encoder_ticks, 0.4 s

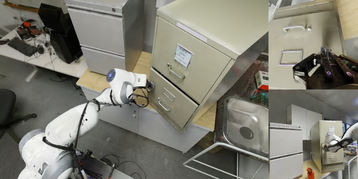R joints -30 -1 16 -114 -40 152 52, 679 -201 321, 58 -46 -67, 60 80 -2, 0. Camera 98 -350 1105, 52 25 -81, 43 -90 -1
1705,2034,2235,751,1594,3774,2639,0

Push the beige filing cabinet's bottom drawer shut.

1706,2087,2235,830,1567,3784,2643,0
